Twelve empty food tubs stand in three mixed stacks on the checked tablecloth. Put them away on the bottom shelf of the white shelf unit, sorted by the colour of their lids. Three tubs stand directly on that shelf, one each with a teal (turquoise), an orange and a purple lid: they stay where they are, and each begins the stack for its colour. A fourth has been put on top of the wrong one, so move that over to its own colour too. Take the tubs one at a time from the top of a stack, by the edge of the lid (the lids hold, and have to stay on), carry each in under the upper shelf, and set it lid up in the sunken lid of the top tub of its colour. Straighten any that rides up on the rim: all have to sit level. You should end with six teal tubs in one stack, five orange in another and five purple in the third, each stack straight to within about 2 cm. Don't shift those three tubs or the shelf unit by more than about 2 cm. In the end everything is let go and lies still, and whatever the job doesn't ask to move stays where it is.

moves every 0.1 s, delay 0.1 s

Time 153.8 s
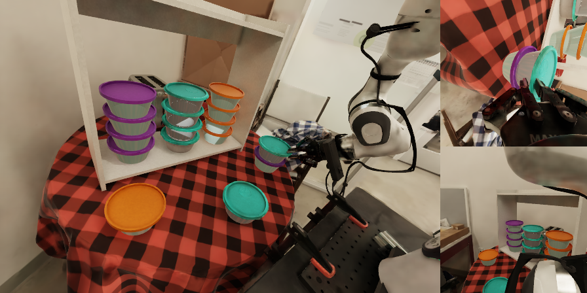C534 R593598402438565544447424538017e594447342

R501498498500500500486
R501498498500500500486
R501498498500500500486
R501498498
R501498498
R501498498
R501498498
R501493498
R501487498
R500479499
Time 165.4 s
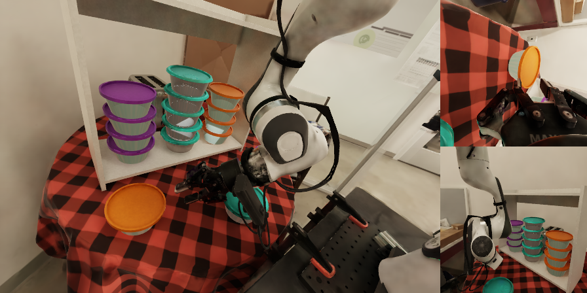C534 R494597329420560492440420494043e556443315

R499509501
R501506501
R501503502
R502500502
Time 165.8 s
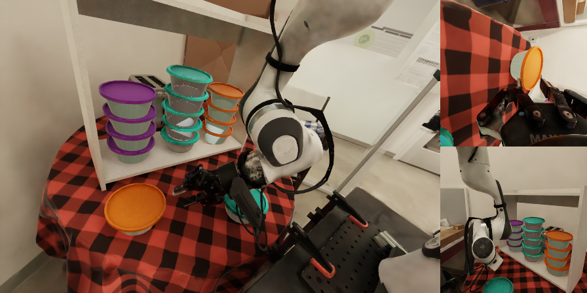C534 R493600328421561492440421494043e555445316

R501498501
R501498501
R501497500
R501497499
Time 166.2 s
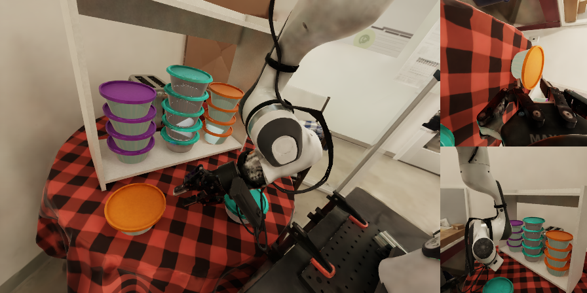C534 R494600329421561492439421494043e554446316

R501497499
R501497499
R501497499
R500497499
R500497499
R500498499
R501498499
R501499499
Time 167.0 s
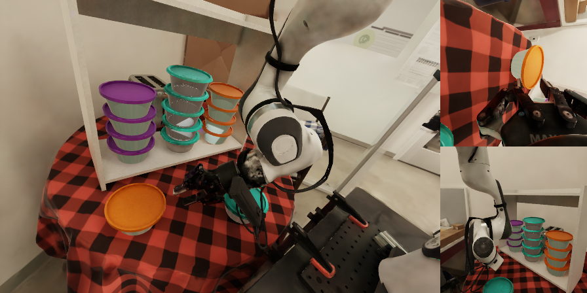C534 R493600329421561492439421494043e555445316

R501500498
R501500498
hold
hold
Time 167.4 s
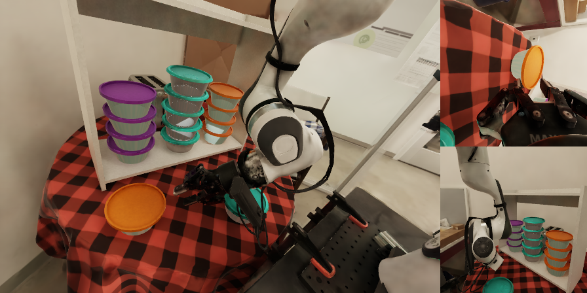C534 R494600329421561492439421494043e555445315

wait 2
R494507499
R489516499
R480525498
R474533498
R477533499
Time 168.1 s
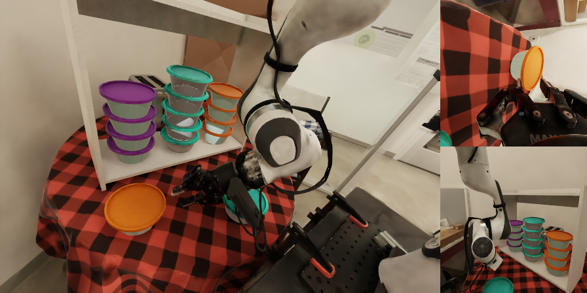C534 R492601328421561492439421495043e553446315

R479532499
R482530501
R485524503
R489520503
